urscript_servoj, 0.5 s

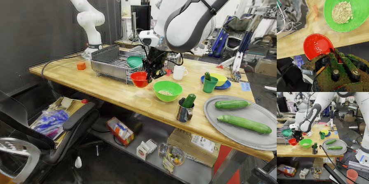R joints 15 33 4 -113 -7 162 -83, 650 221 156, 26 7 -96, -93 -25 -27, 6. Camera 186 519 444, 74 -39 -55, -45 -89 2
servoj([0.2534, 0.5838, 0.0719, -1.9650, -0.1201, 2.8213, -1.4463])
rq_move(237)

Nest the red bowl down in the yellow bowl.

servoj([0.2683, 0.5600, 0.0574, -1.9699, -0.1193, 2.8007, -1.4008])
rq_move(255)
